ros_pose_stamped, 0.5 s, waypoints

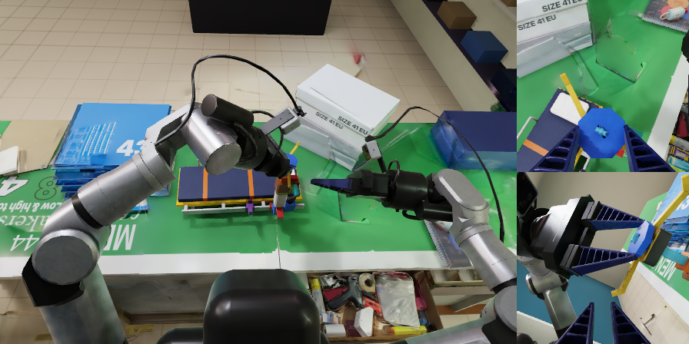R 374 -169 366, 19 98 5, 47 -5 -88, 17. L 441 -113 358, 38 -65 -66, -88 -47 -4, 42. Camera -5 -1 922, 59 -6 -81, -4 -100 4
right_pose: {position: {x: 0.3738, y: -0.1689, z: 0.3659}, orientation: {x: -0.683, y: -0.101, z: -0.243, w: 0.681}}
right_gripper: {position: 0.0174}
left_pose: {position: {x: 0.4412, y: -0.1125, z: 0.3582}, orientation: {x: 0.779, y: -0.475, z: 0.361, w: 0.195}}
left_gripper: {position: 0.0416}

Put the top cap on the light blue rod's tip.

right_pose: {position: {x: 0.3738, y: -0.1688, z: 0.3661}, orientation: {x: -0.683, y: -0.101, z: -0.242, w: 0.681}}
right_gripper: {position: 0.0175}
left_pose: {position: {x: 0.4427, y: -0.1120, z: 0.3582}, orientation: {x: 0.749, y: -0.521, z: 0.345, w: 0.219}}
left_gripper: {position: 0.0000}
